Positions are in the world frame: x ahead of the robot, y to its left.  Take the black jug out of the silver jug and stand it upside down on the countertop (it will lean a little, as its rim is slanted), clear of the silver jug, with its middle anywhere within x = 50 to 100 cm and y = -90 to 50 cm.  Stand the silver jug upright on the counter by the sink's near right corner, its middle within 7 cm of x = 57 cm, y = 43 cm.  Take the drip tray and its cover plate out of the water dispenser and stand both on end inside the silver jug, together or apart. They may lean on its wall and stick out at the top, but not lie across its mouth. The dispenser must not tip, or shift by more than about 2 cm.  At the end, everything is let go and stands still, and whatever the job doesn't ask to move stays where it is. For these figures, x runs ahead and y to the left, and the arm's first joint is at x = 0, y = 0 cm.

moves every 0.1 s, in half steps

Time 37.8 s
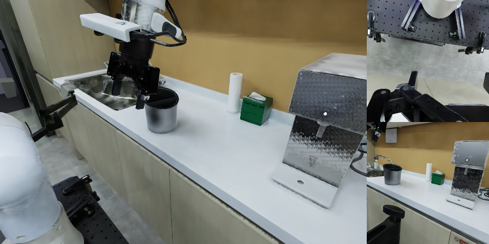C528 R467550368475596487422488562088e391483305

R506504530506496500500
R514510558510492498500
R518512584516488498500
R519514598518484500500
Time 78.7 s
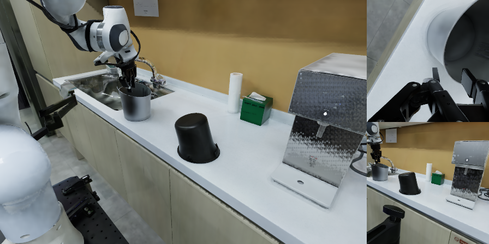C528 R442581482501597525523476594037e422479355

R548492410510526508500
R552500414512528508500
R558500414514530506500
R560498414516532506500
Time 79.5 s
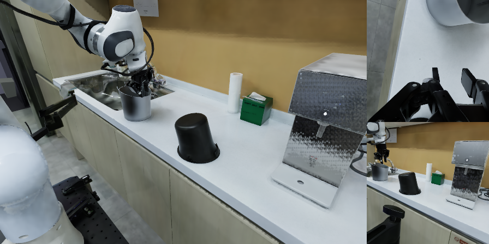C528 R461578462502593537554468578037e412475339

R558494418516530506500
R558494418516532506500
R554496422516530506500
R554496422516530506500
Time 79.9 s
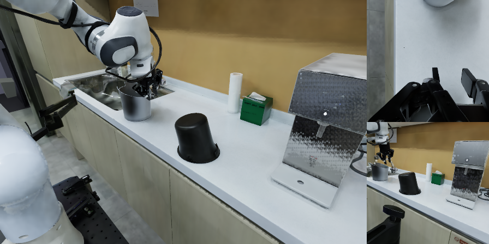C528 R471577451505590544567464565037e408475332

R556496422516532506500
R552496426516530508500
R554496426516530508500
R556498426518532508500
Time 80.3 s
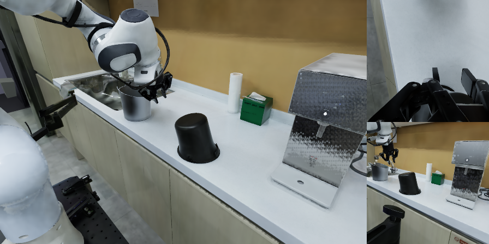C528 R480576441509586550579463549037e406475327

R554498430516530506500
R554500430516530508500
R554502432516532508500
R554502436516530508500
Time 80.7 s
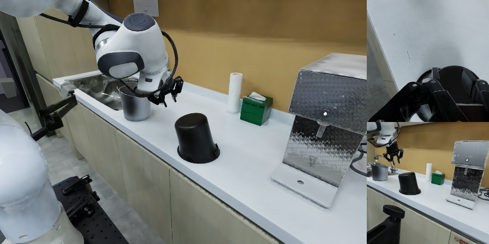C528 R490575430514582555588463532037e405476322

R556504436516530508500
R558506434516532508500
R556506438516530508500
R558510440516530508500
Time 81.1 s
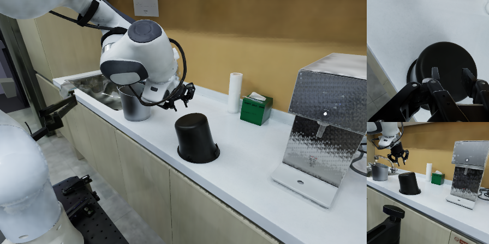C528 R501576421520578559593466513037e406476320

R560510440516532508500
R556512444516530508500e514498500
R560514444512526506500e518498506
R566518442510522506500
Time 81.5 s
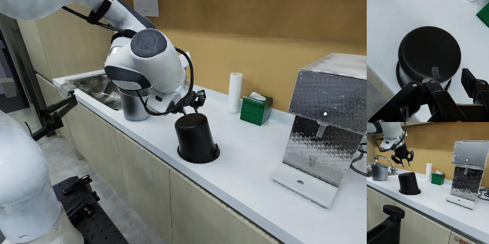C528 R509576412526574562595469496037e408476318

R574522438508522506500
R564520454506516504500
R568520456504514504492
R572522458504514504492
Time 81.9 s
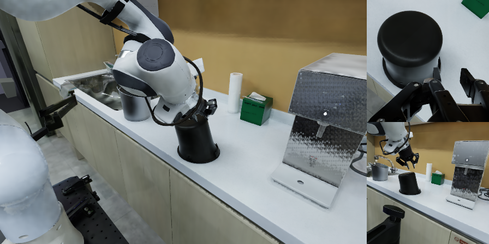C528 R518578403531572563595472485031e411476319

R582524452506516506495
R570522462506512506500
R574526460506512506500
R576528460506512506500
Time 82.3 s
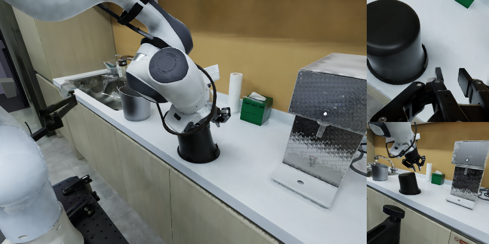C528 R527580396534570563594474477028e415475321

R584530454508514506500
R572528462506512506500
R576530460506512506492
R578532460506512506492
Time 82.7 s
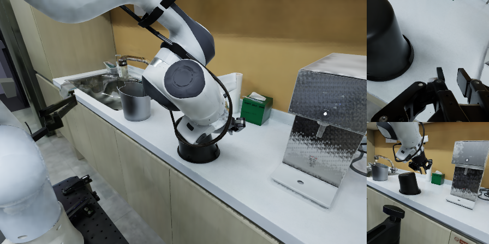C528 R537582389537568563592478469023e421475325

R586536456506514506495
R574532464506512504500
R576536462506512504500
R580538460506514504500
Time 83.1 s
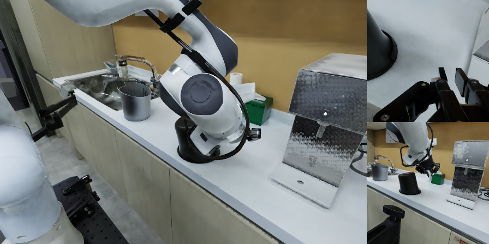C528 R546585383541567562590481461020e428476330

R588542454506514506500
R574538462504512504500
R578540462504512504492
R580540460506514504492
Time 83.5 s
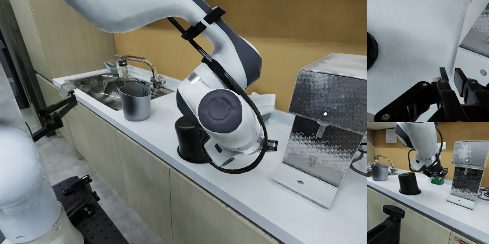C528 R556589377544565562587485454015e435478336

R588542456506514506495
R574538462504512504500
R578542460506512506496
R580542460506514506500
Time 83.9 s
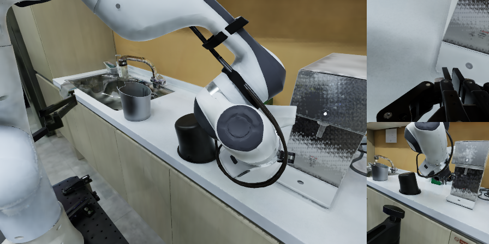C528 R566592370547564560584488447010e443480341

R588544454508516506500
R574540462506514506500
R576544460508514508500
R580544460508516510500
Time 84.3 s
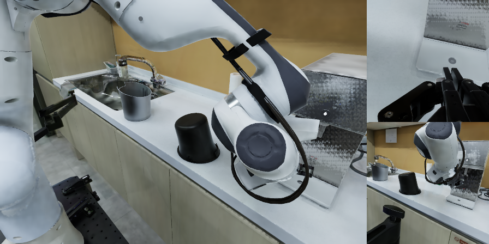C528 R575596364551563559580490441008e452485344

R584544456510516510500
R574542462508514508500
R568540466508514508492
R560538472506512508492
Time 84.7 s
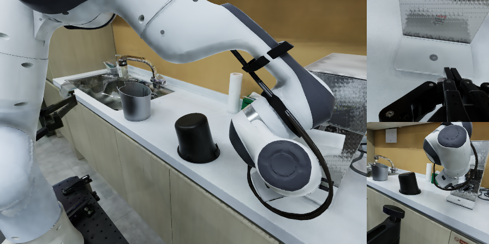C528 R585599358553562557576494435003e459490347

R554534478506510506495
R548530482506508506500
R540528484506508506500
R534526488506506506500
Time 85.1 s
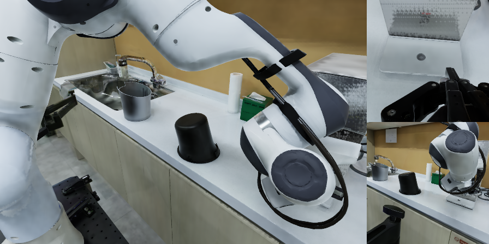C528 R590602354555562556574496432000e464493348

R530524490506506506500
R526522492506506504500
R526522492506506504500
R524522492506504504500
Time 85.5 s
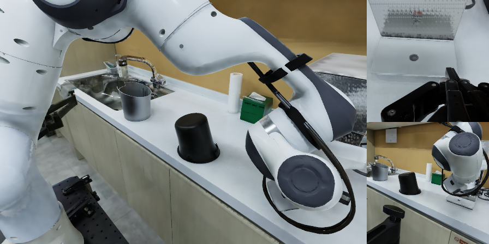C528 R593603353556562555572497431000e466495348

R520522496506504506500
R516520498504502504500
R512518502504502504500
R510516504504502504500
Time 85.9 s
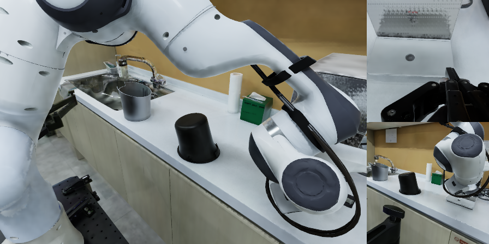C528 R595603352556562555572498430000e468496348

R508516504504502504500
R506516504504502504500
R506514504
R504512502
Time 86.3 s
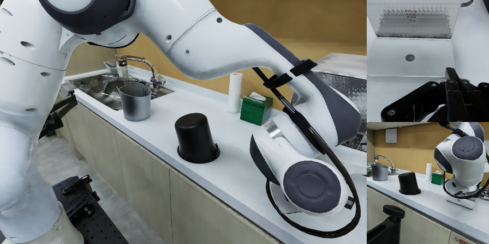C528 R595605352556562556571500430000e468497349

R504506500
hold
hold
R498496500
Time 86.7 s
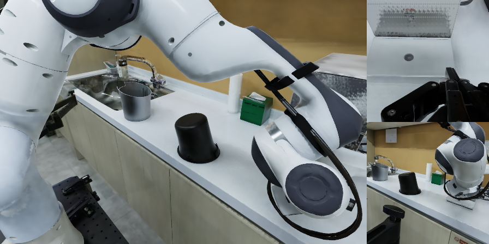C528 R596605352555562556571500429000e470498349

R498496502
R496496502
R496496502
R496496500
R496496500
R496496500
R496496500
R524512502
R550526502
R564536502
R582556500
R590568498
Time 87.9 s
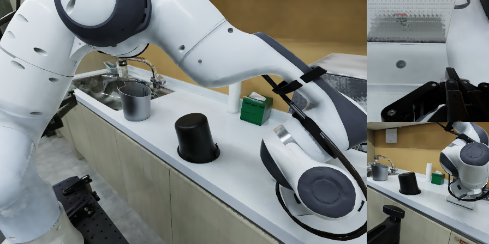C528 R603607353556561556571500429000e474503349

R588570500
R576584504
R562596508
R544582508
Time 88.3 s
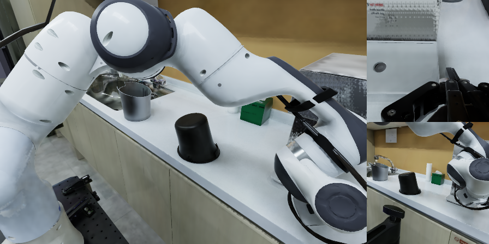C528 R611617354556561556571501429000e481513350

R518560510
R496534514
R480514518
R468506518
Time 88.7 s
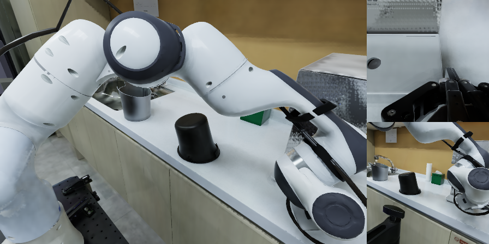C528 R612622355555561556570502429000e484517351

R454506514
R440508514
R428508512
R420510512496496502500
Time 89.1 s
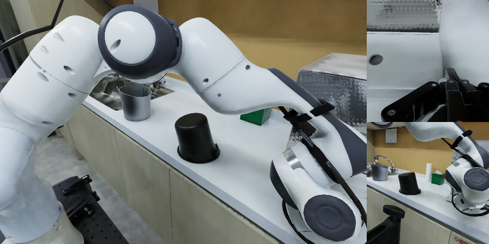C528 R609622354557560556569501428000e482514350

R414512512496494502500
R416508510496494502500
R430504514496494500500
R444500516
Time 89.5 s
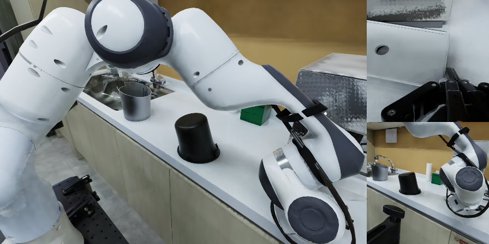C528 R601623353556561556570501429000e479509350

R476466526
R502432532
R504440524
R500460514
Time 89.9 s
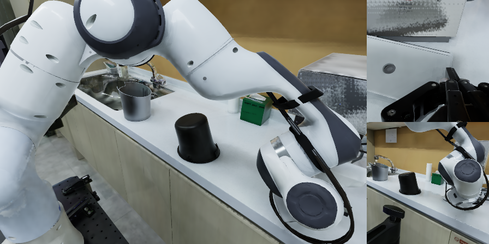C528 R602615358556559558571501430000e476506350

R494486500494500504500
R490506494494500506500
R488514492492500506500
R488514492492500504500
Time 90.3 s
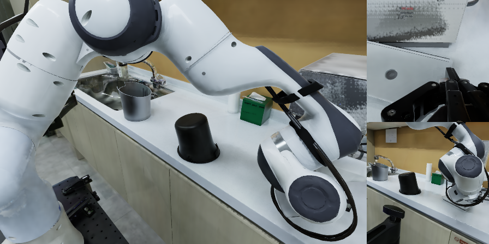C528 R602613358556560558571501430000e475505350

R490512494494500504500
R492508498
R496504498
hold
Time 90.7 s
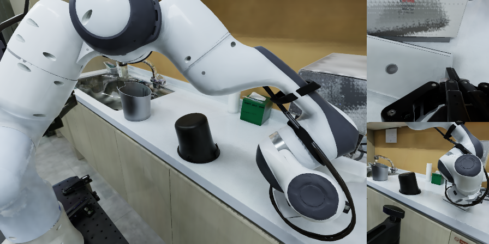C528 R601614357555562556571500430000e475505351

hold
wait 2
R514500526504506496500
R530502554508510492500
R546504576510516488500
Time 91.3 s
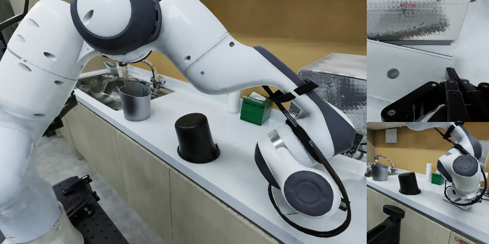C528 R601614361557560556569501428000e475505352

R542504564508512488500
R550510566506512486500
R558510564508514484500
R568512570508518482500
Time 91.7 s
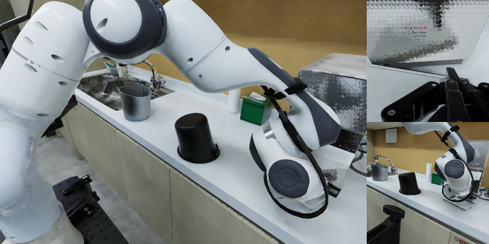C528 R606614372563555555564502423000e475507356

R558512554506514486500
R544536532502508490500
R532554512500504492500
R520550498498518496516
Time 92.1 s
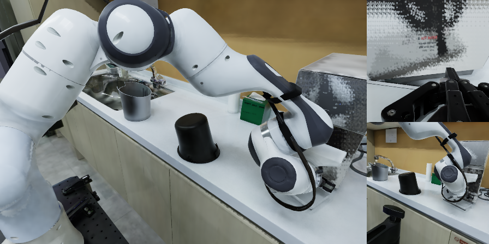C528 R609618377567552553561502421002e477511359

R512538494496532498516
R504522500494542500528
R494512508492546502519
R486512510494544504532
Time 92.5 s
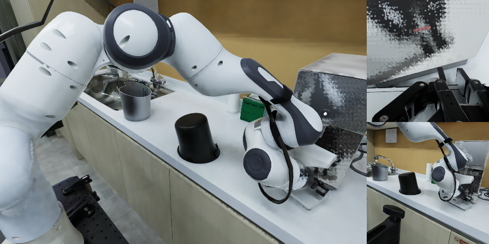C528 R609620377576554537543502410028e476513363

R484514506494542506525
R486516502494532506532
R490518500494524506523
R492520500494514506530
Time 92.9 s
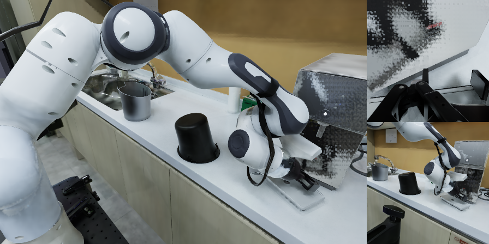C528 R604620379578558524528502404064e473513369

R492522500494508506521e494522532
R484524494496506508512e494516526
R476526492496504510500
R446526494496488510500
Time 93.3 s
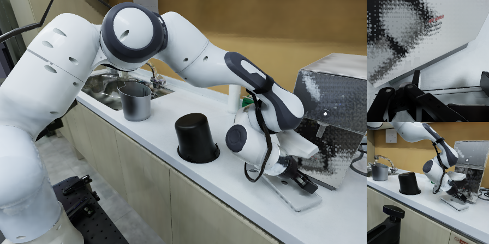C528 R602621378576561520526500403081e471513371

R422524492496474508500
R428516492500476506500
R414506490504476504500
R406498489504478504500
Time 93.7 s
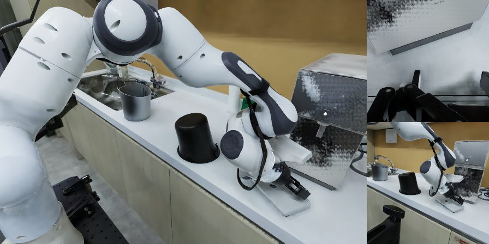C528 R593625375572565526535499406081e469508370

R398494483504482502500
R394492477504486500500
R394490475504490498500
R396488471504492496500
